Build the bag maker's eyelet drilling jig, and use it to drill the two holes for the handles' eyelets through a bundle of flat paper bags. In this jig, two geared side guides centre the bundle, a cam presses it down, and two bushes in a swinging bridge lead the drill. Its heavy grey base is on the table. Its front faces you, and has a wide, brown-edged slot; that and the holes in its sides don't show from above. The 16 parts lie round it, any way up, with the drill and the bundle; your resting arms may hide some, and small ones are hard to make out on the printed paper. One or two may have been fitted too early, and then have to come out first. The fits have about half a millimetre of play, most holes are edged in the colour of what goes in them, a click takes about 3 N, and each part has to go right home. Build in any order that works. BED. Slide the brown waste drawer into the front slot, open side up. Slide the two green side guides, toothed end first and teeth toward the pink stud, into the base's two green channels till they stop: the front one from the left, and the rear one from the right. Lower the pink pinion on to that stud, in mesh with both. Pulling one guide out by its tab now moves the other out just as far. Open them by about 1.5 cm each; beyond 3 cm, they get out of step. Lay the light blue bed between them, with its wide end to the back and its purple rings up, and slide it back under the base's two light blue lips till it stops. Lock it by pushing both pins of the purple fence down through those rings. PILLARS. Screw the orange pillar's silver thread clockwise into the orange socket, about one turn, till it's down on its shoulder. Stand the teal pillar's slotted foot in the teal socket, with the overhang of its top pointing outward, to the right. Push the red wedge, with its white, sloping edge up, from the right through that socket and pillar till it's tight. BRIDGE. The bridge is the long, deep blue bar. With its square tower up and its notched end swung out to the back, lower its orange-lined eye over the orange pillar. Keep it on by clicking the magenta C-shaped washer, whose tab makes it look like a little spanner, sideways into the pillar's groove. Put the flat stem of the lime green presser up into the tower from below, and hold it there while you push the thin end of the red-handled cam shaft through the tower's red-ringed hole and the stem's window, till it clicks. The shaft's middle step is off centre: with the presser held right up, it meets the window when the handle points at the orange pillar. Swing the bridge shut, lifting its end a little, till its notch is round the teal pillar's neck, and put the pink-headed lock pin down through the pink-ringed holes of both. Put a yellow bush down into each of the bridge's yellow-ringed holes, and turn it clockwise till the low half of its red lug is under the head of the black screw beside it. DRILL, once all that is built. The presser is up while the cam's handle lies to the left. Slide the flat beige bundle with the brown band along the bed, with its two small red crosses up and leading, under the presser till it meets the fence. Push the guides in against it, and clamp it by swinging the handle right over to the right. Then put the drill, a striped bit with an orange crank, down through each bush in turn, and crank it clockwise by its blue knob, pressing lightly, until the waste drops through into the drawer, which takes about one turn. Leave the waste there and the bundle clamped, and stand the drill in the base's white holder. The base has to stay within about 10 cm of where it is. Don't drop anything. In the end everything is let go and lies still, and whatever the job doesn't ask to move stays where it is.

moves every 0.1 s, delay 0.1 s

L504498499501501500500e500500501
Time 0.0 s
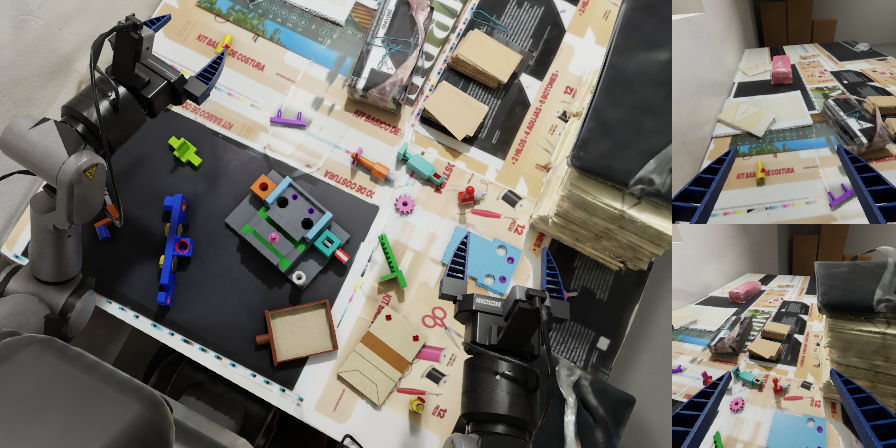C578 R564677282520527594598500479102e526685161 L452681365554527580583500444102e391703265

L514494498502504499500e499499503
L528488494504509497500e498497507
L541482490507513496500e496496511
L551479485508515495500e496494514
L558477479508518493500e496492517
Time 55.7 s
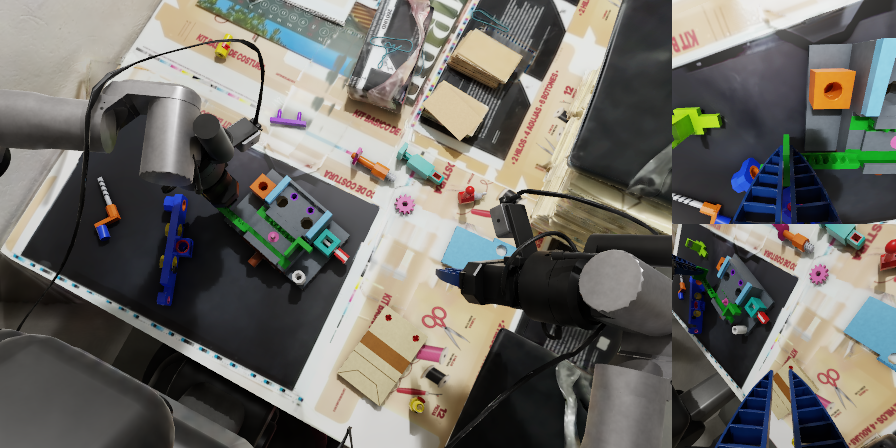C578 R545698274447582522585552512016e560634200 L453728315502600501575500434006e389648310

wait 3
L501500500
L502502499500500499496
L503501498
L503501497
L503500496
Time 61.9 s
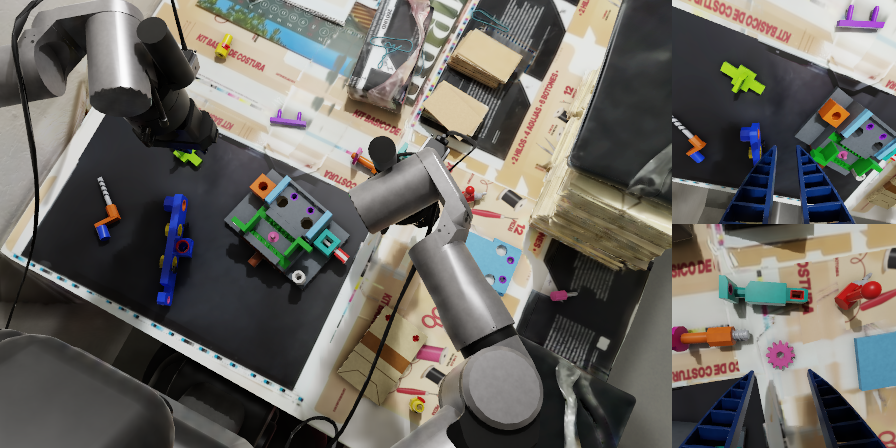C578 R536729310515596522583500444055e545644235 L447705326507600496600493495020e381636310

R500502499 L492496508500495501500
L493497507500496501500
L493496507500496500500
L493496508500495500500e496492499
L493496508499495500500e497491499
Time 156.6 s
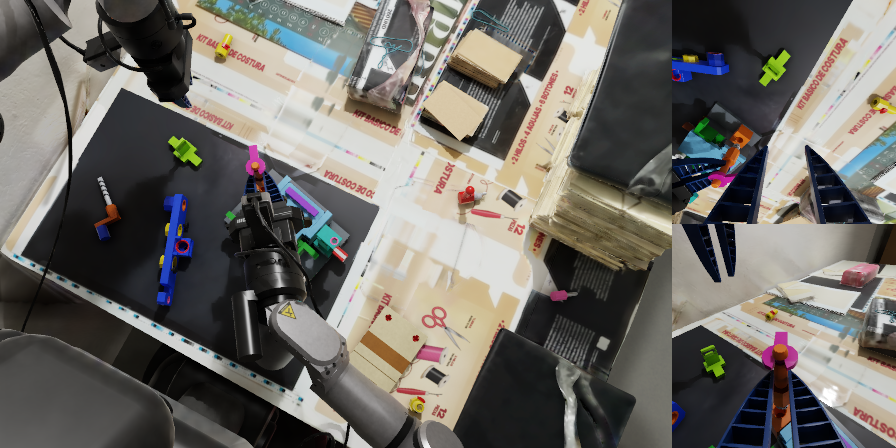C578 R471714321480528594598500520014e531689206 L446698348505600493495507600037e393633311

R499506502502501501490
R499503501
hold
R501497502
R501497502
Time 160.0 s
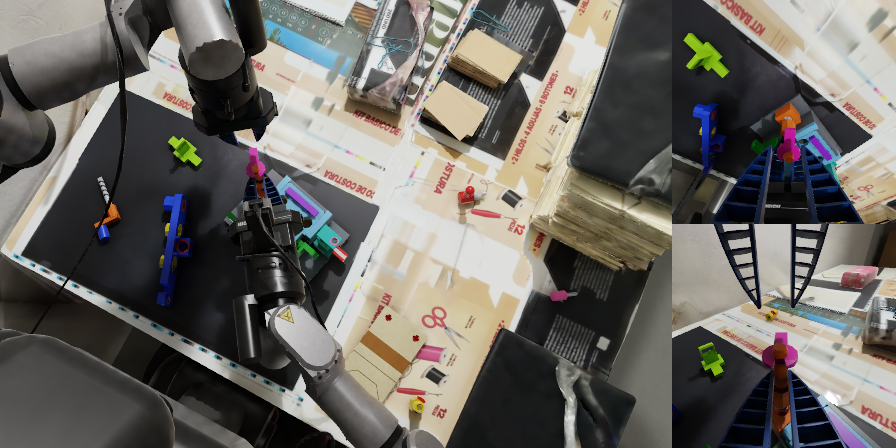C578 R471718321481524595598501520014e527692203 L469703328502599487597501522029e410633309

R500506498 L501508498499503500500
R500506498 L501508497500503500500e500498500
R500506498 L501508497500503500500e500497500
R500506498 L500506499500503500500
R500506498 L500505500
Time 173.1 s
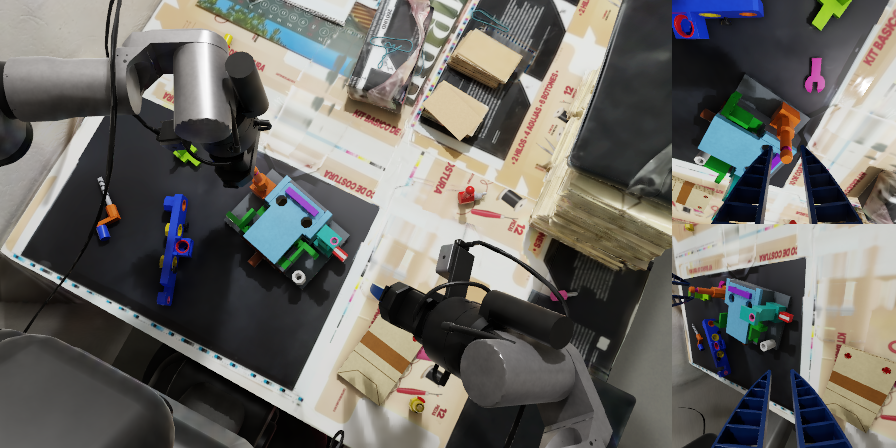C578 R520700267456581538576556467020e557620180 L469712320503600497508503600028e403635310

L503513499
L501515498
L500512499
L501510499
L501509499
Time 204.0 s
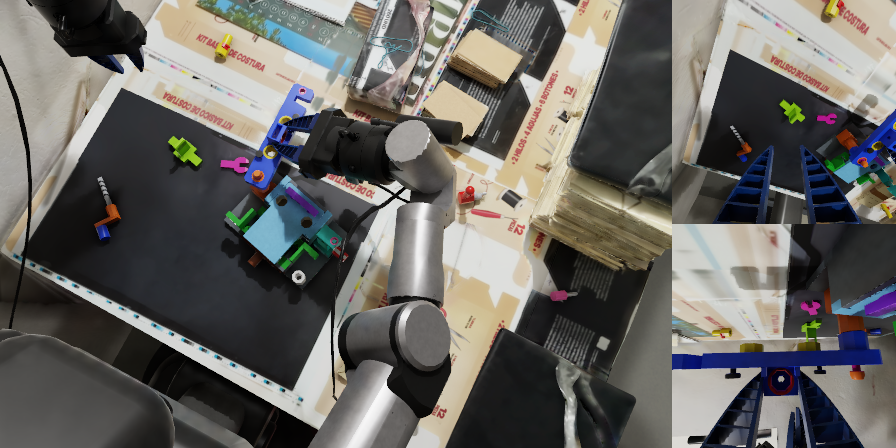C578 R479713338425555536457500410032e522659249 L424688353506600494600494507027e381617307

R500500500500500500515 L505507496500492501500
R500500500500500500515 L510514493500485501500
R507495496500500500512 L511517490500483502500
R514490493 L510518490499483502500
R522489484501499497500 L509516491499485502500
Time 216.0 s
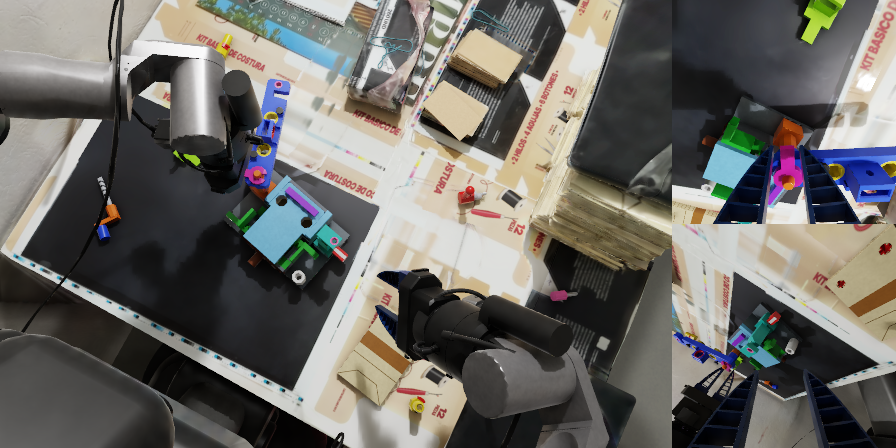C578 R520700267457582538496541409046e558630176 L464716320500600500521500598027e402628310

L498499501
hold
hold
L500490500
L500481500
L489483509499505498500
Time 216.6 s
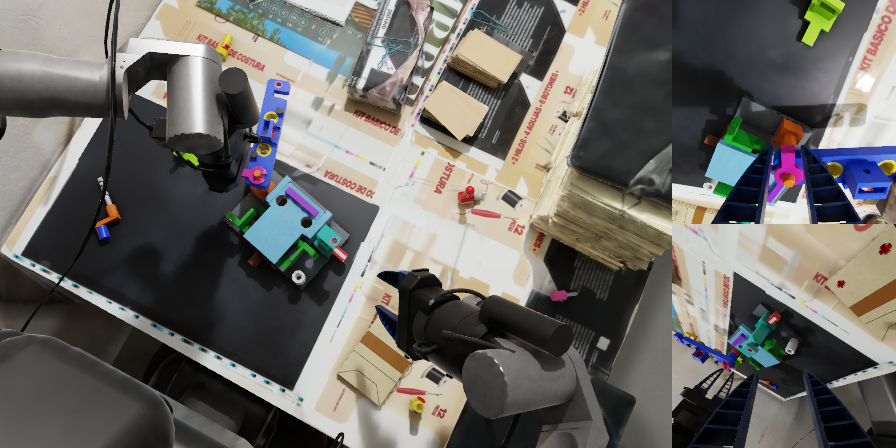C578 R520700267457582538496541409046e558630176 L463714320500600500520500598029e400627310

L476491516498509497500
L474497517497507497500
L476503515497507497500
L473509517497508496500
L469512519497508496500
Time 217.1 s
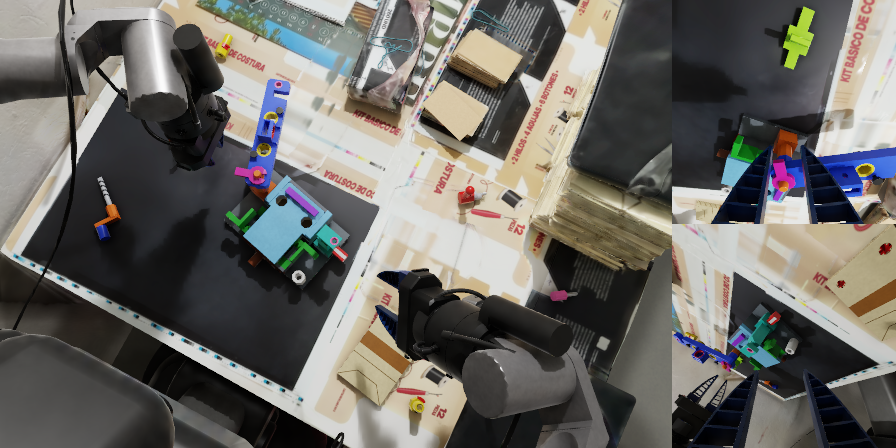C578 R520700267457582538496541409046e558630176 L453711327505600496535502594029e390626310

L481508511498504497500
L482508511498505497500
L478510515498509496500
L469513520497508496500
L482508511498504497500e487511498
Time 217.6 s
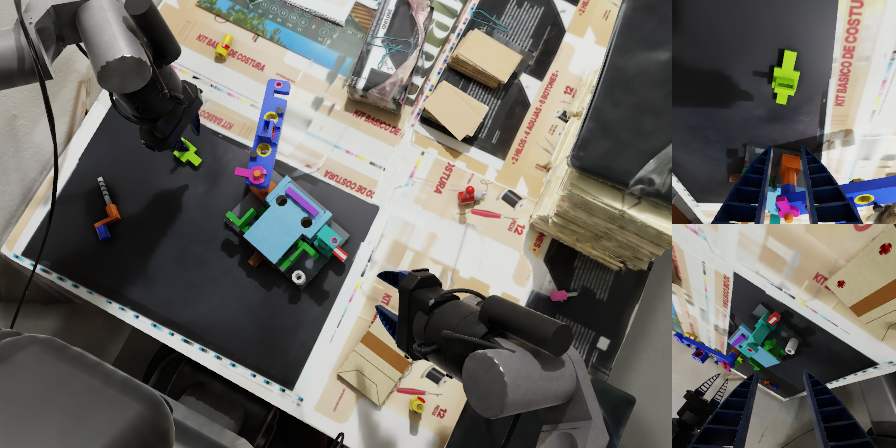C578 R520700267457582538496541409046e558630176 L441716335510599491549503587029e380630310

L481508512499504497500e487512498
L479510514498508495500
L472512516498506496500
L481508511498504497500
L487509508499503498500
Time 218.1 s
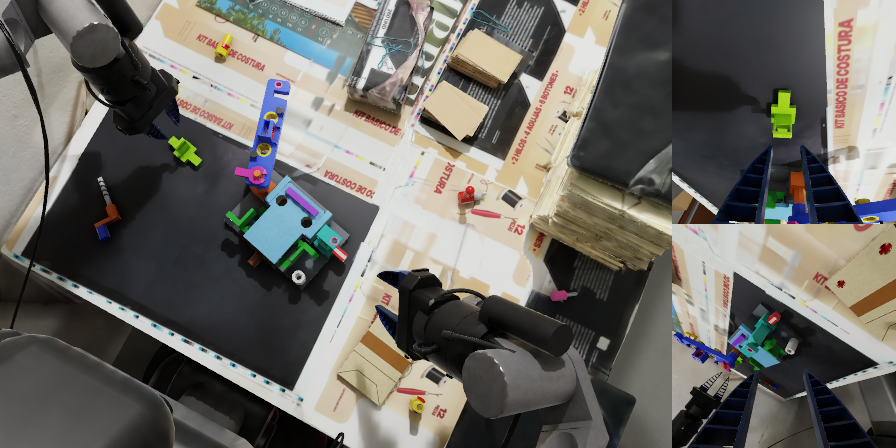C578 R520700267457582538496541409046e558630176 L430721342515598486559502581029e375635309

L491512506499503498500
L493513504499503498500
L494510504
L496507503500502499500
L497506502
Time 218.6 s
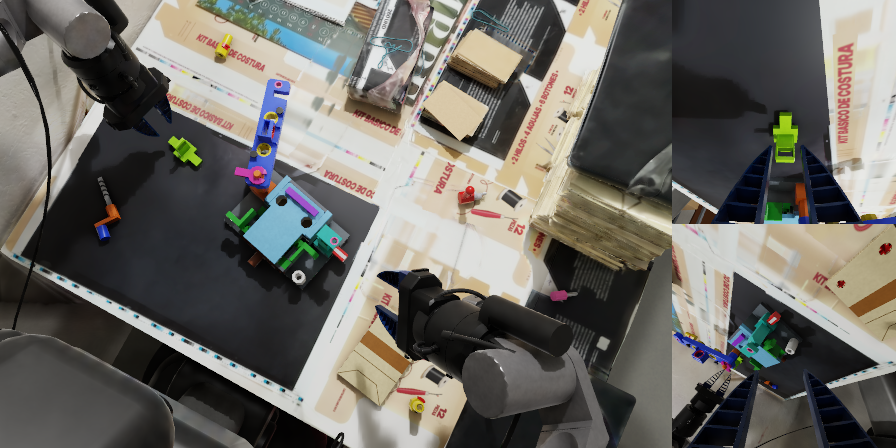C578 R520700267457582538496541409046e558630176 L425726345517597484562502578029e374639309

L497506502499502499500
L497506502
L497506502499501499500
L498504501
L499502500
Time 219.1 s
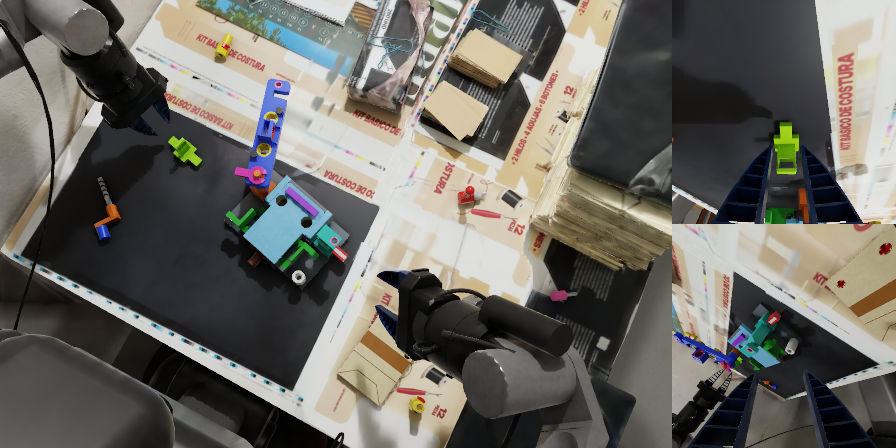C578 R520700267457582538496541409046e558630176 L424728346518597483565501576029e375641309

hold
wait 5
L502510498500500499500
L504518496
L503520495
L501513497500500499500
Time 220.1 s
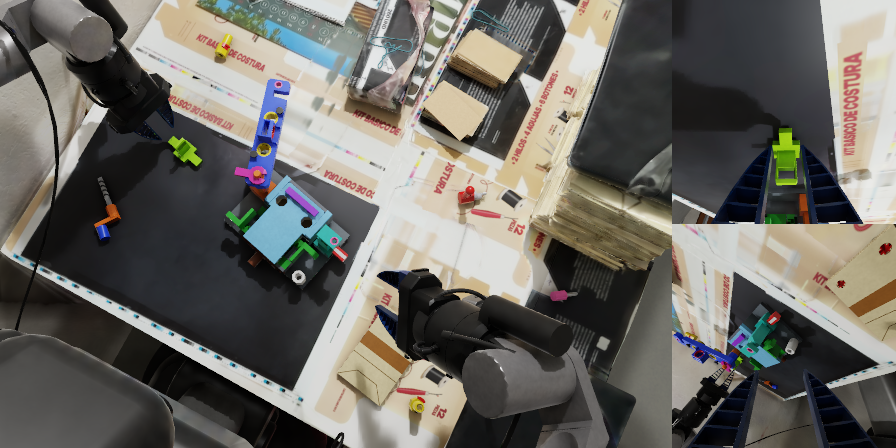C578 R520700267457582538496541409046e558630176 L425733345519597483565501576029e375643309

L501510498
L501509498
L502509499
L501509499
L501508499
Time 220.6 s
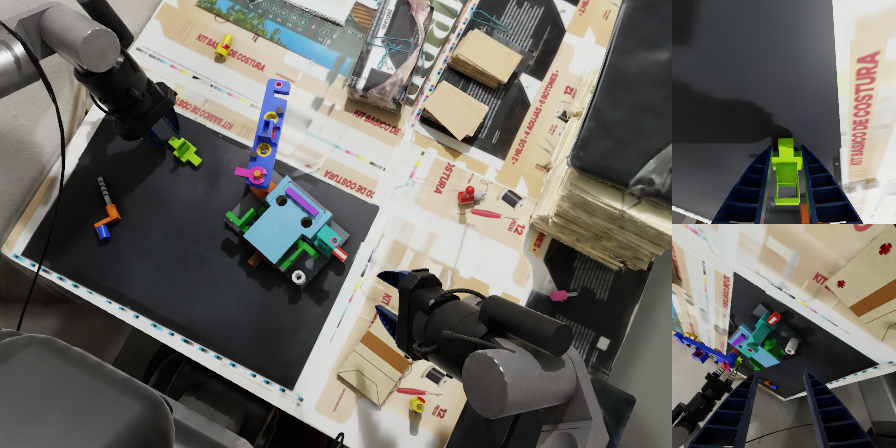C578 R520700267457582538496541409046e558630176 L426738344520596483565500576029e376646308

L500506499
L500506499
L500507499
L499505500500500501478
L499502500500500501478
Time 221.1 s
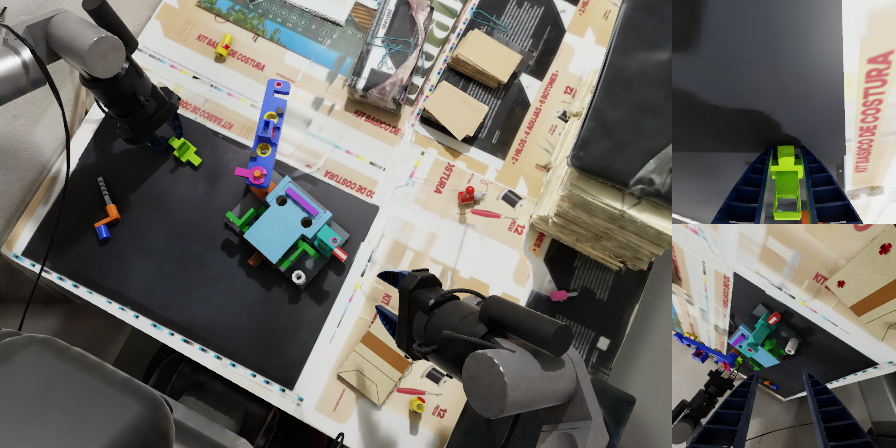C578 R520700267457582538496541409046e558630176 L426741343520596483565500576024e376647308

L499500500500500500488
L500500500500500500492
L500500501500500500492
L499500501500500500492
hold
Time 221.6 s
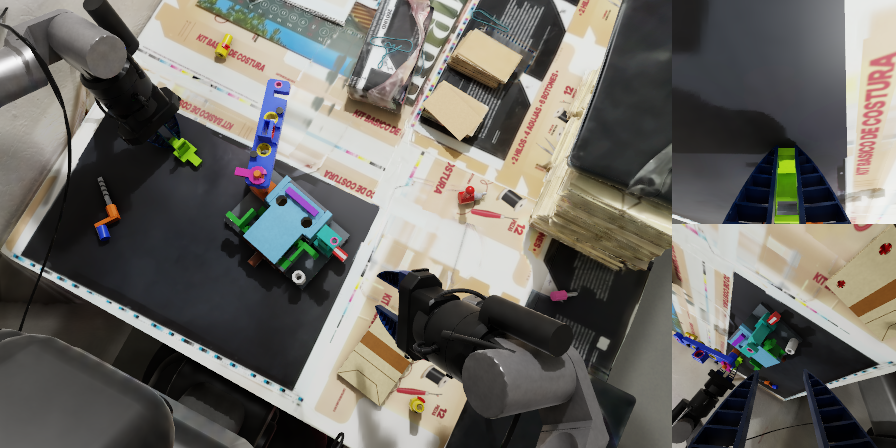C578 R520700267457582538496541409046e558630176 L426741343520596482565501576016e377647309

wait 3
L500492500
L500484500
L509476500500495500490
L518472500500490500490
L527478499501488500490
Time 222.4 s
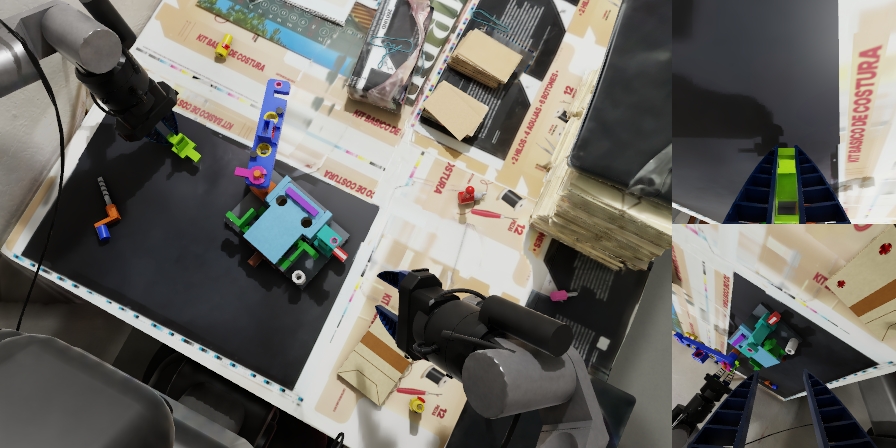C578 R520700267457582538496541409046e558630176 L428734343520596483560501580016e376644309

L530486499501485501490
L531493497500484501490
L532495496500484500490
L533497496500484500490
L534498496500485500490
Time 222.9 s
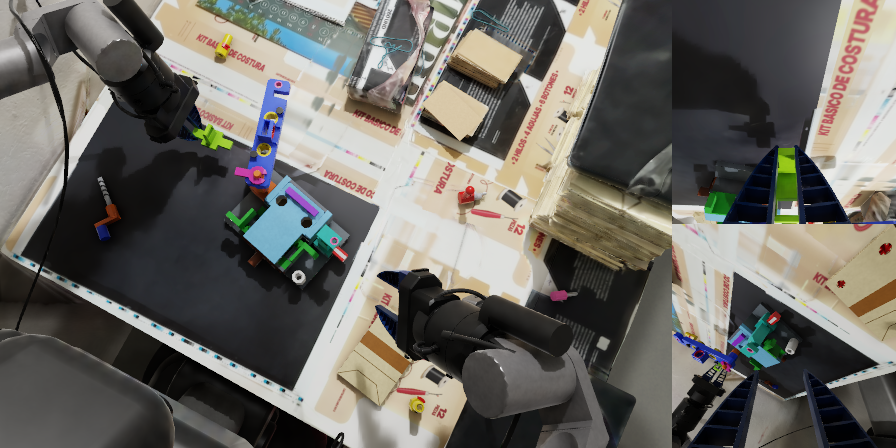C578 R520700267457582538496541409046e558630176 L443729343523597491533501594016e380641310

L534507495500489499490
L531514495500493499490
L524515495499495500490
L521508496e516512500
L518503496e514509500
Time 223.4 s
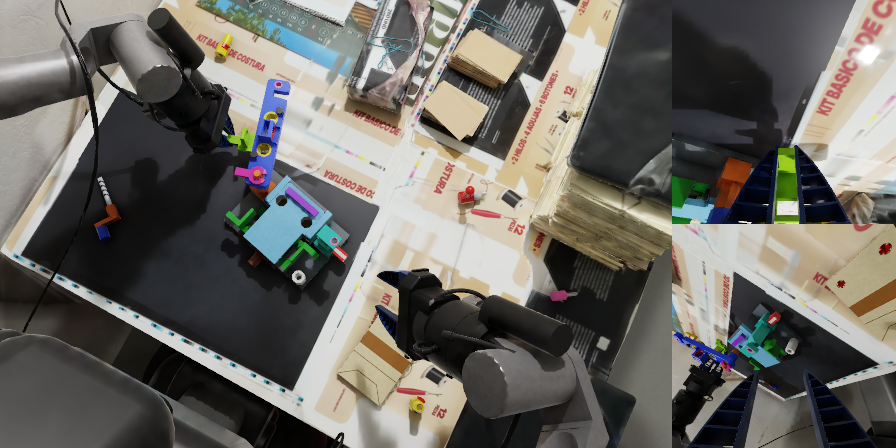C578 R520700267457582538496541409046e558630176 L457733341525597494517501598016e389643311

L517501495
L513501497
L511500498
L509500498
L508500498
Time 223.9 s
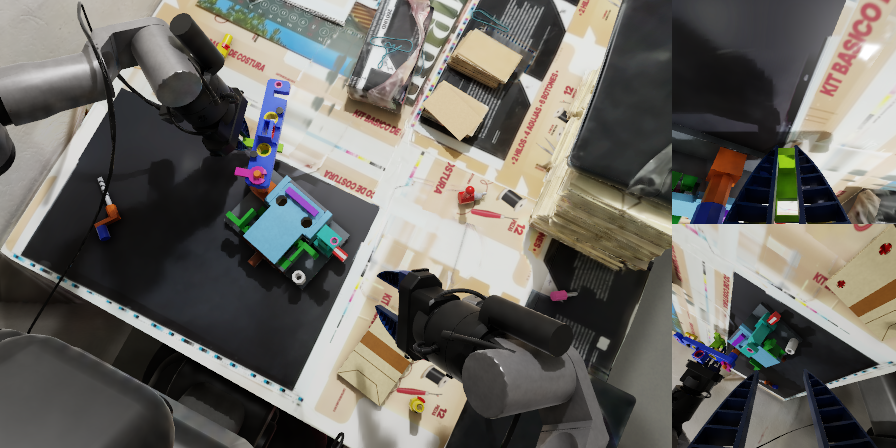C578 R520700267457582538496541409046e558630176 L464733340525597494517501599016e394645311

L508500498
L508500497
L506500498
L503500498
hold
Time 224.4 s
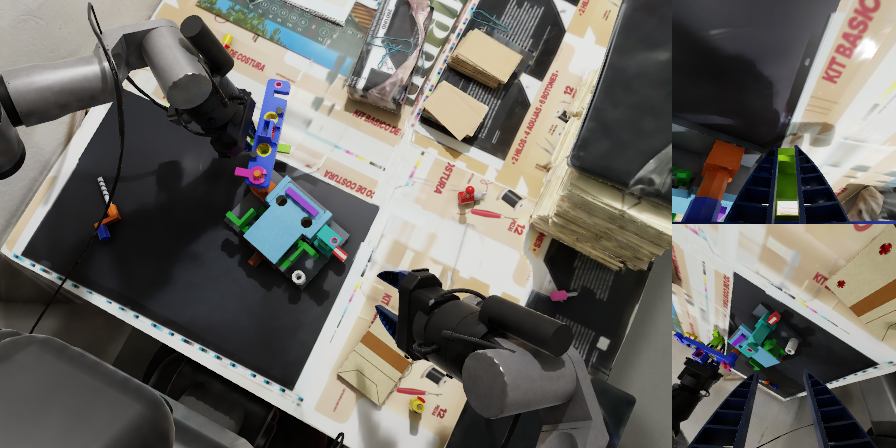C578 R520700267457582538496541409046e558630176 L467733339525597494517501599016e397646310

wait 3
L501500499
L502499499500500501490
L502497500
L501496501
L500496501
L500495500
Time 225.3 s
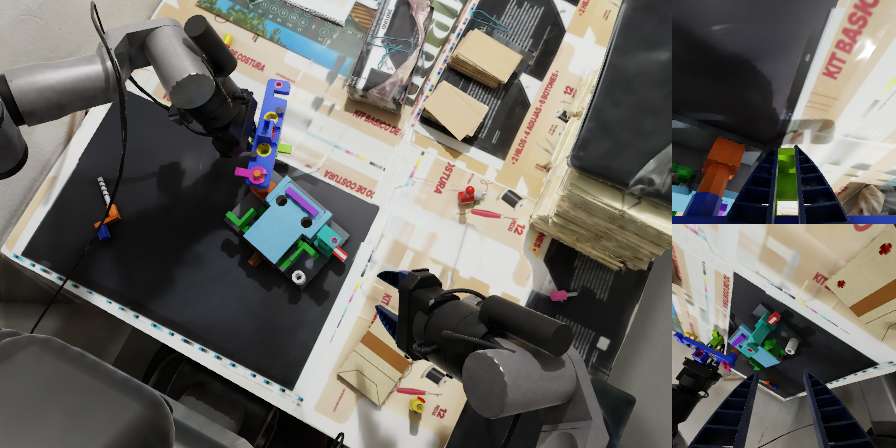C578 R520700267457582538496541409046e558630176 L468733339524597494517502598015e398645310

L500496501
L500498501
hold
hold
L500492501
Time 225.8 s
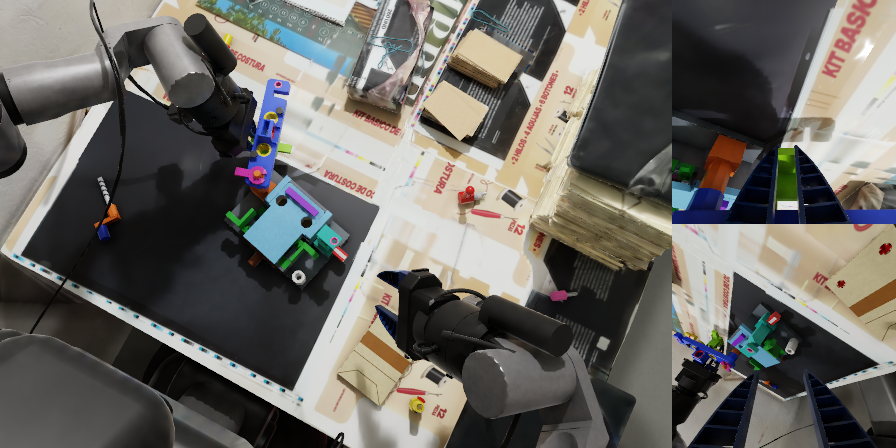C578 R520700267457582538496541409046e558630176 L468732339524597494517502598015e398644311

L500486501
L501482501
L501483500
L501489502
L501494503
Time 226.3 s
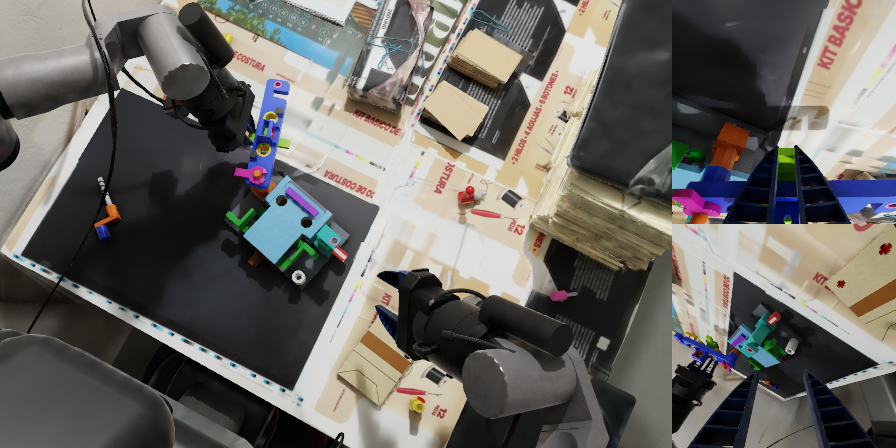C578 R520700267457582538496541409046e558630176 L468726339524597494517502599015e397642311

L500497502
L501497502
L501498499
L500498497
L500499498
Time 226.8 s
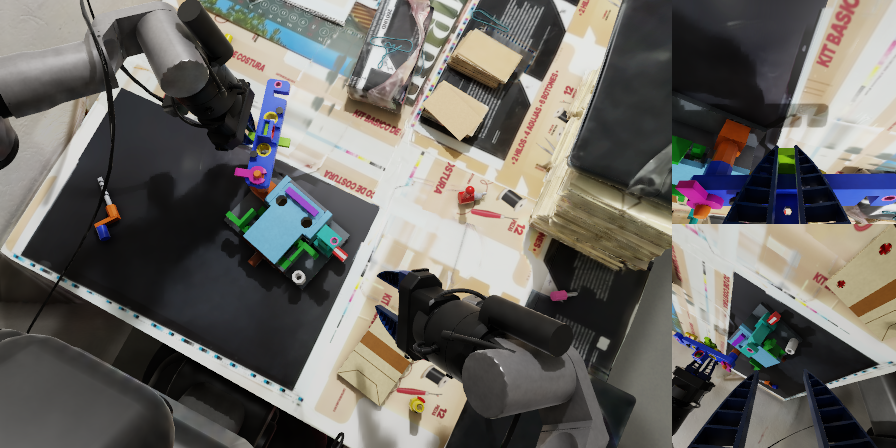C578 R520700267457582538496541409046e558630176 L468724339524597494517502599015e397641311

hold
L500499500
L500499501
hold
hold
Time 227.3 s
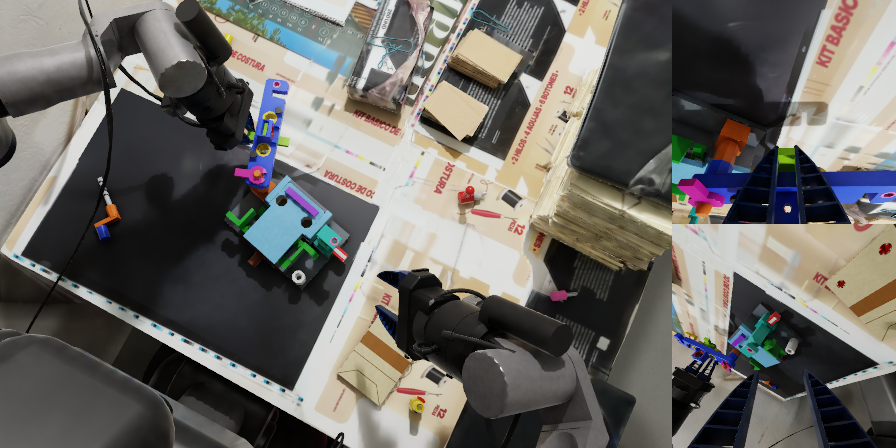C578 R520700267457582538496541409046e558630176 L467724339524597494517502599016e396640311

hold
hold
L501497500
L501496500
L501497500
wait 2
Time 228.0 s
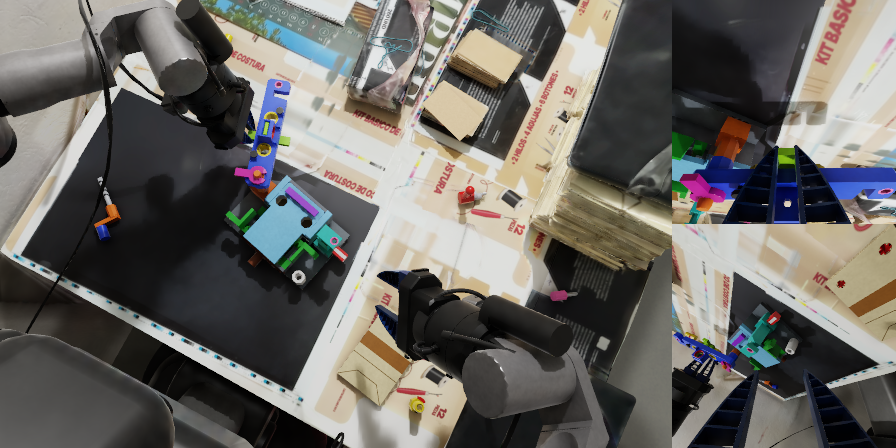C578 R520700267457582538496541409046e558630176 L468723339524597494517502598016e396640311

hold
L500500500500500500508
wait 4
L500499500499500497500
L500499500499500493500
L499501500498499492500
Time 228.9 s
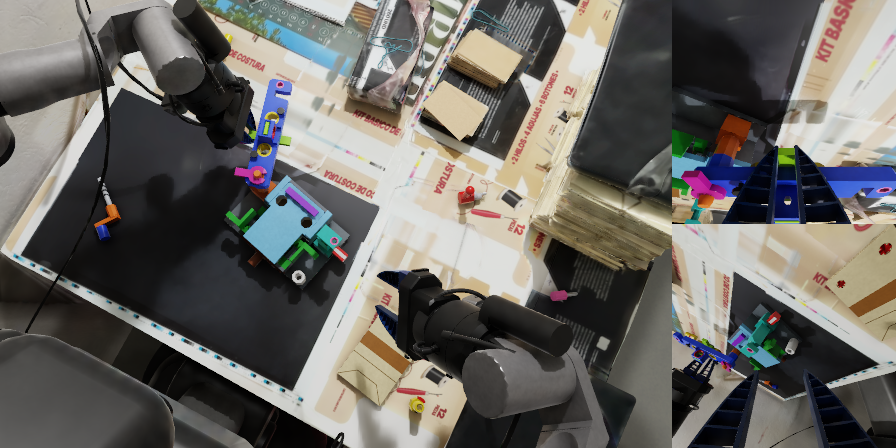C578 R520700267457582538496541409046e558630176 L468723339527596494517502598016e395640311

L499502500498499492500
L499501500499500492500
L499501500499500492500
L499501500498499491500
L500501500498499491500
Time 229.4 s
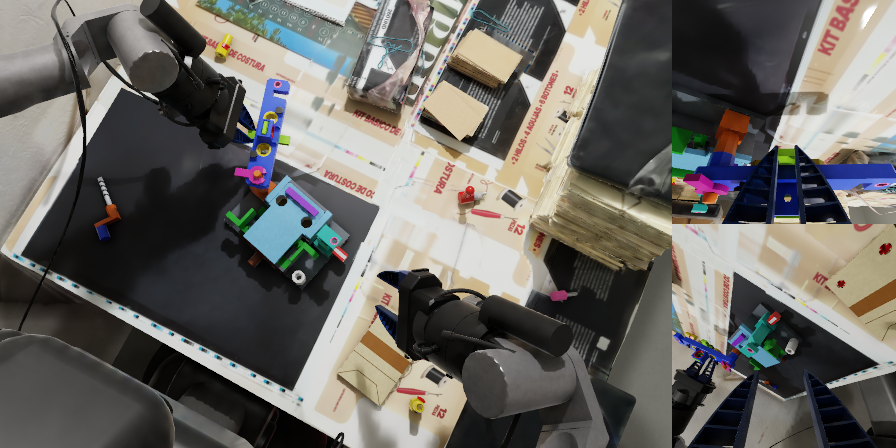C578 R520700267457582538496541409046e558630176 L468722339541591491517501598016e387643311

L499501500499500495500
hold
hold
hold
L499501500500500500490
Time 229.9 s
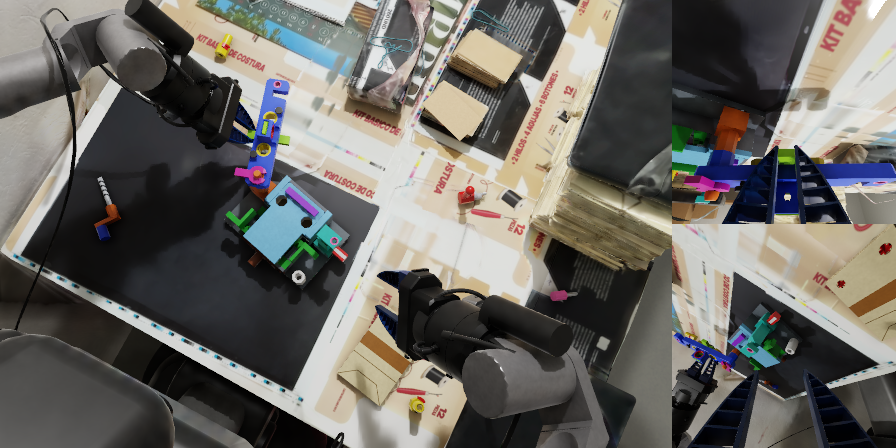C578 R520700267457582538496541409046e558630176 L468722339547588490517502598016e383645310

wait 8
L500500500
L500499500
hold
hold
hold
hold
L500499500
L500498500
L501498500
hold
hold
hold
R510504508497508502481
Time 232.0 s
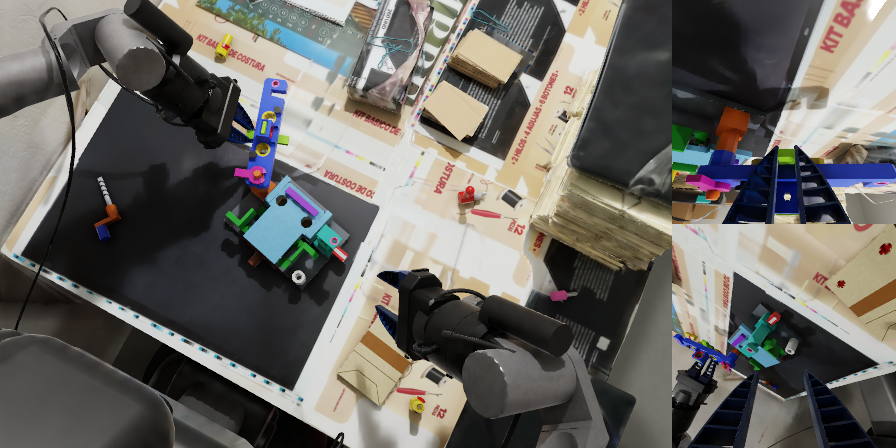C578 R520700267457582538496541409046e558631176 L468722339547588490517502598016e383645310

R519508516494515503481
R523509521494518503488
R522508522494518503500
R522509522494518504500
R522508522495518504500
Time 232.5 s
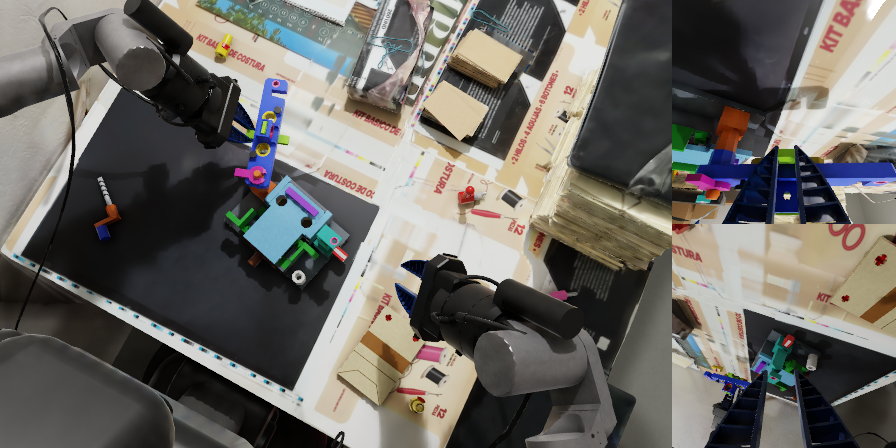C578 R530704275464584541469530410027e559636181 L468722339547588490517502598016e383644310

R522509521495518504500
R522509521495518504500
R522509521496518504500
R522508522496518504500
R522509522496518504500
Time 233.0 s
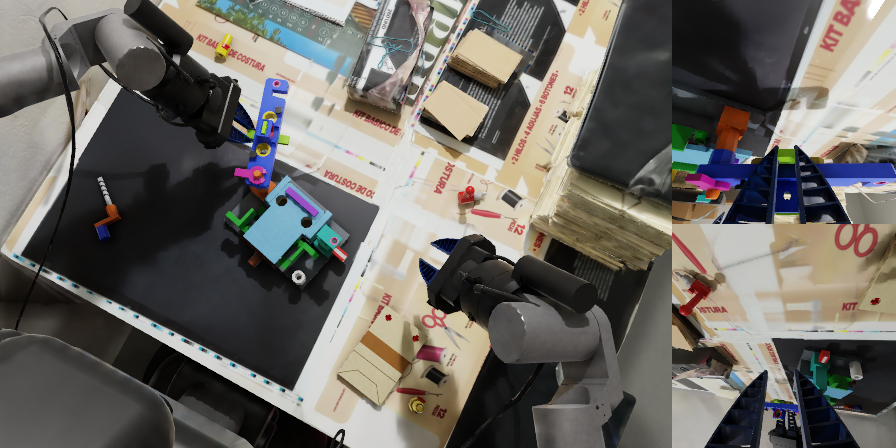C578 R542709286472585544439519423027e559641188 L468722339547588490517502598016e383644310

R522509522497518504500
R522509521497519504500
R522509521497519505500
R521508522498518505500
R522509522498518505500
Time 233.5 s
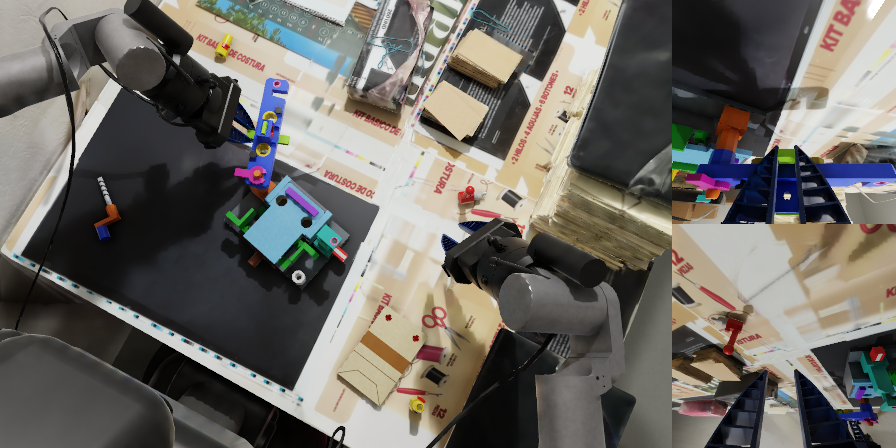C578 R554714296481586547415509448027e559646196 L468722339547588490517502598016e383644310

R521509522498518505500
R518509520498516504500
R513506515499511503500
R508507513500507502500e495511511
R506508511500506501500e495511510
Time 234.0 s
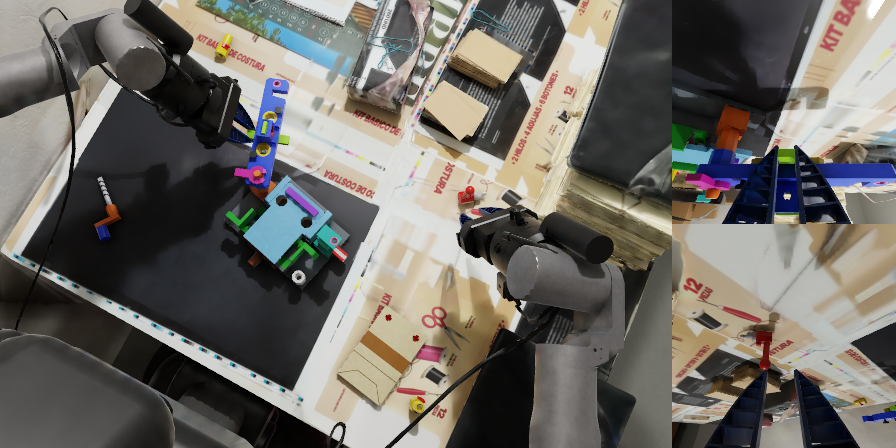C578 R564718304488587548404502472027e557650204 L468722339547588490517502598016e383644310

R502508509500505502500
R503507507500504501500
R502504507500503501500
R501504507
R502504506500502501500
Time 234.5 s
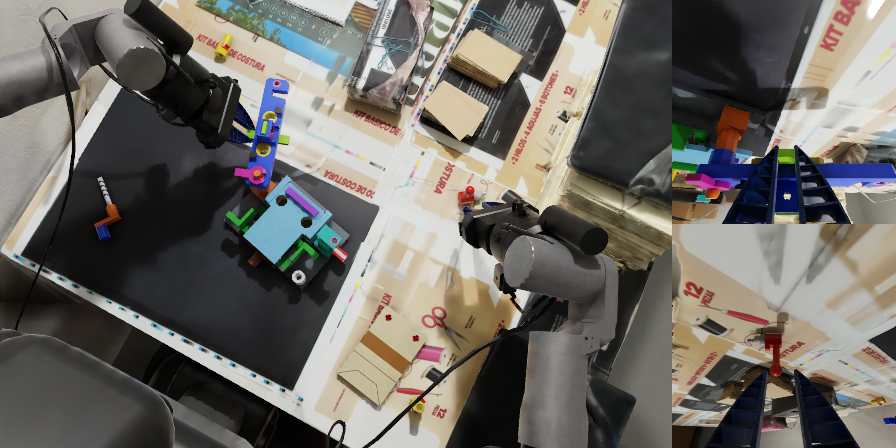C578 R566721308490587549402500479027e556653208 L468722339547588490517502598016e383644310

R502505506500503501500
R501504505
R500502503
R499500502
hold
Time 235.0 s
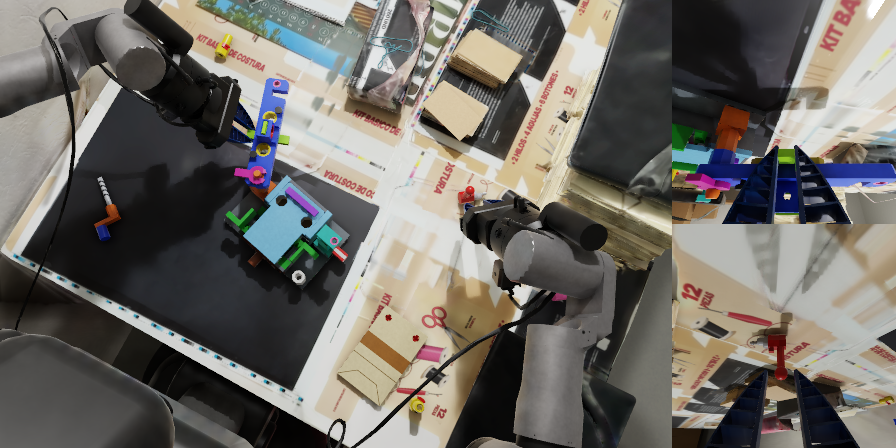C578 R567723309490587549402499482027e555654210 L468722339547588490517502598016e383644310

R499500502
hold
hold
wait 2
R499509505
R498516509500501499500
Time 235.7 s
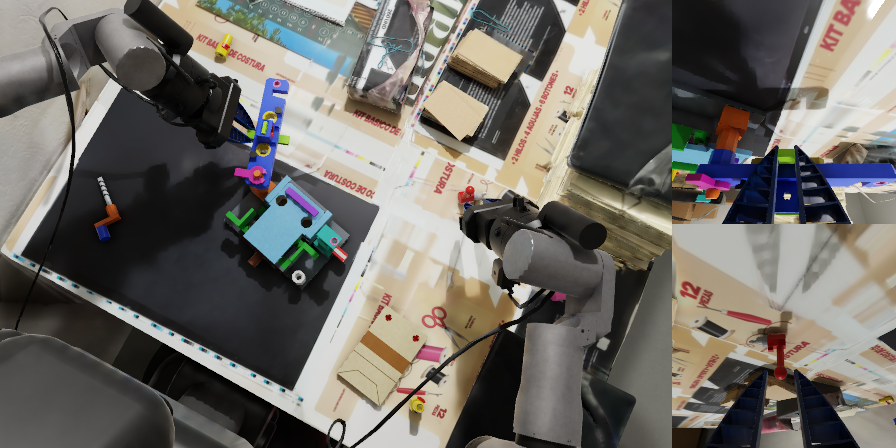C578 R567723310490587549402499482027e554654211 L468722339547588490517502598016e383644310

R497517509
R498510507
R499508505
R499508505
R499508504
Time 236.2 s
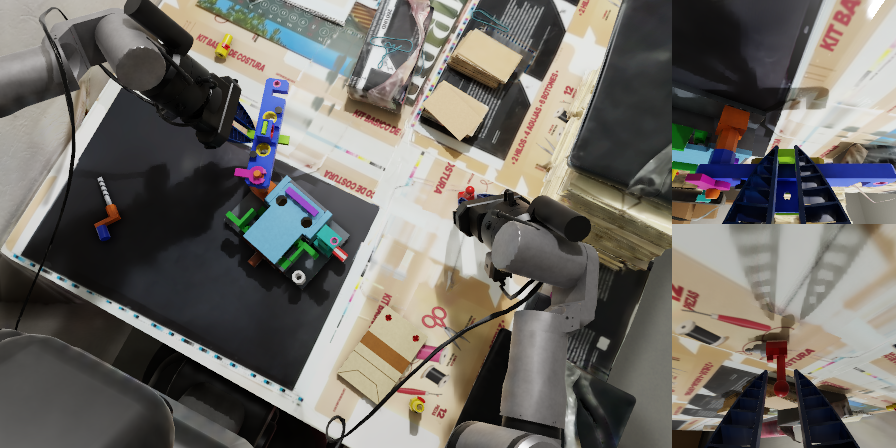C578 R566730314491587549402500483027e552657215 L468722339547588490517502598016e383644310

R500507504
R500506504
R499505503
R499505503
R500505503
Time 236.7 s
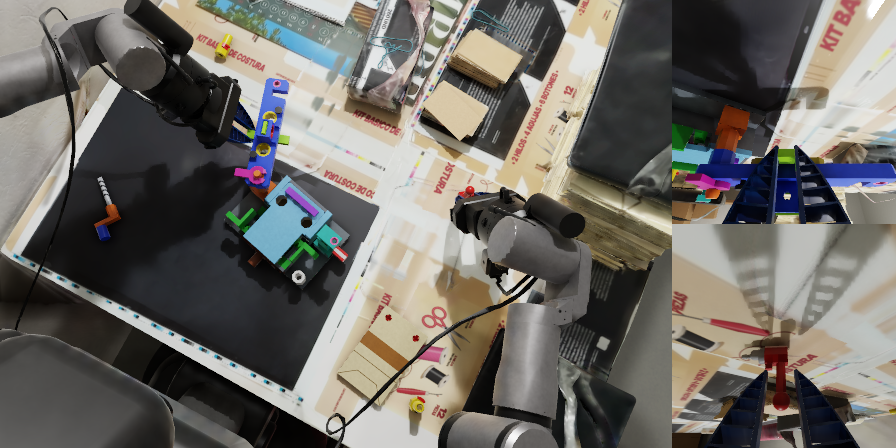C578 R566733316491587549402500483027e550659218 L468722339547588490517502598016e383644310

R500503502501500500473
R500501501501500500473
R500501499500500500486
R500501498499500500488
R500501498499500500488
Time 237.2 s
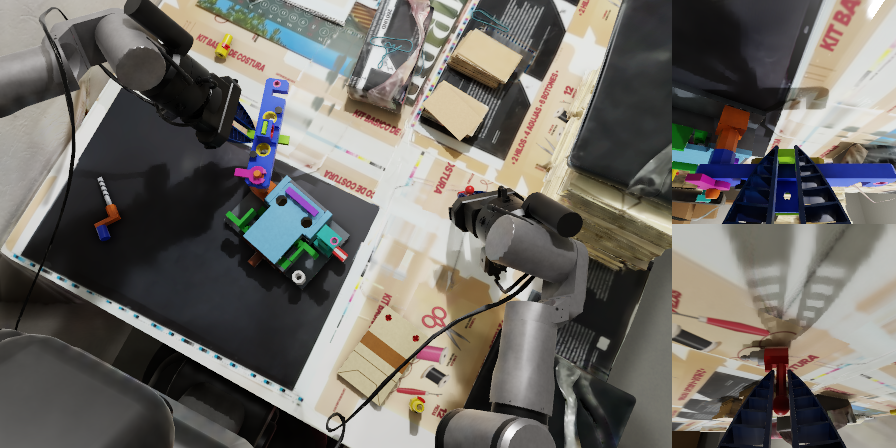C578 R565734317491586550402500482013e550660218 L468722339547588490517502598016e383644310

R500501498500500500488
hold
hold
hold
hold
R501500500500500500489
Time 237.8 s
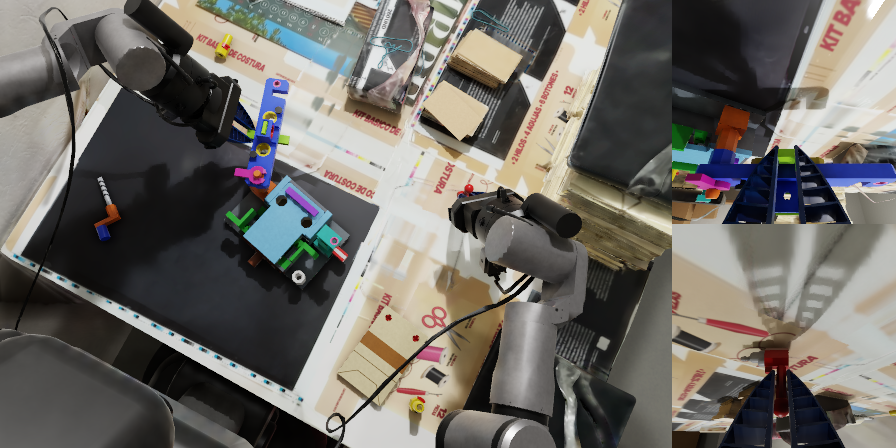C578 R565734316491586550402500482011e550660218 L468722339547588490517502598016e383644310

R501500500500500500492
R500500500500500500492
R500500500500500500492
R500490500
R500481500
R494474503502494496492
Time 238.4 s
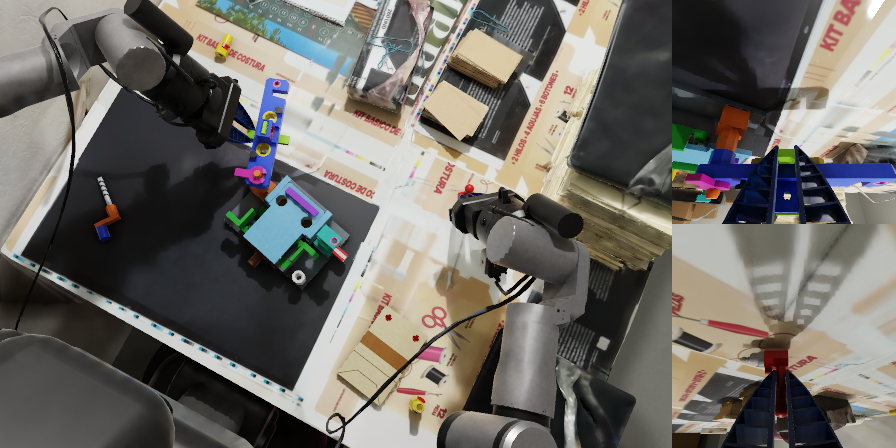C578 R566732316491587549402500483009e551659217 L468722339547588490517502598016e383644310

R487471506504488492492
R483478506505485489492
R483486505505484488492
R481493504505483489492
R481495503505484489492
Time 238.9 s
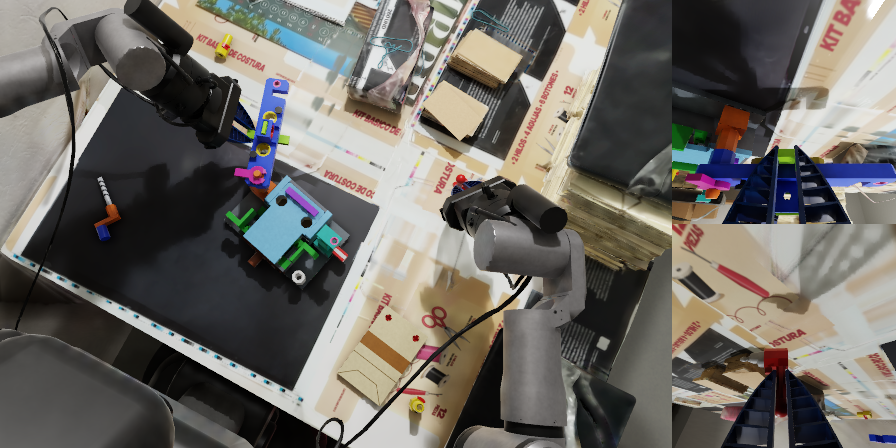C578 R559722318494584553409517462009e553655213 L468722339547588490517502598016e383644310

R482496503504485489492
R481496503504484488492
R481495504505484488492
R481495504504485488492
R481496503504485488492
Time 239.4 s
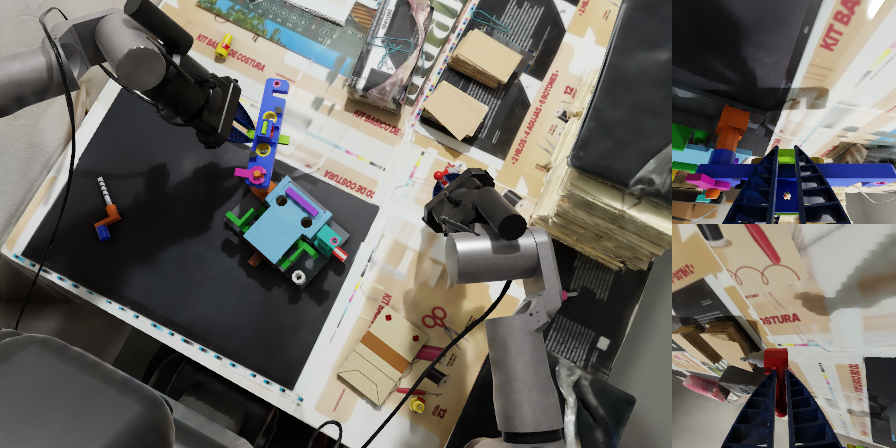C578 R551720319496581558429538441009e554655211 L468722339547588490517502598016e383644310

R481494504504484488492
R481494505504485487492
R481494505504485487492e499503500
R479493505504485487492e499503501
R480495504504486488492
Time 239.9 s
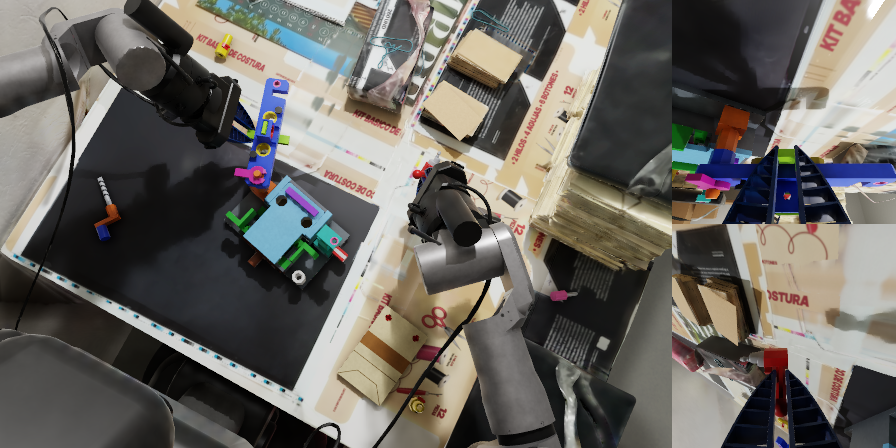C578 R542718321499578562458556429009e554655211 L468722339547588490517502598016e383644310

R479496504504485488492
R479495505504485487492
R479494505504485486492
R478494505503485486492
R478494504503486486492
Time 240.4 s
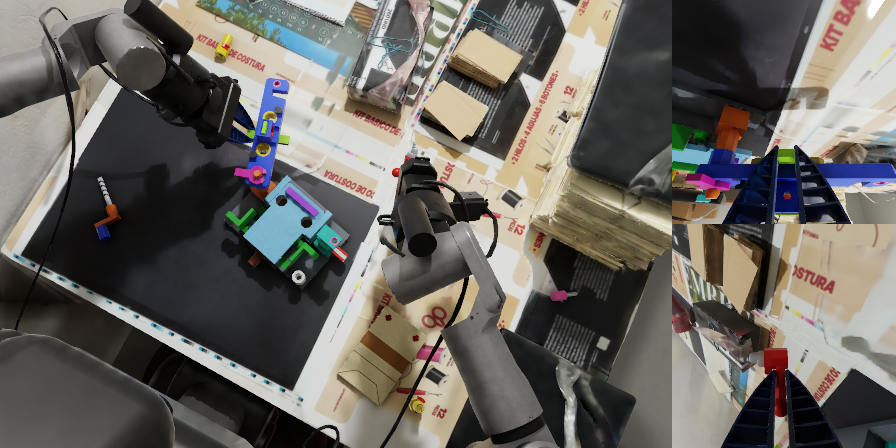C578 R534716323501574567491567426009e554655212 L468722339547588490517502598016e383644310

R478493505503486487492
R478495504503486487492
R480494505503486485492
R478495504502486485492
R478494505503486486492
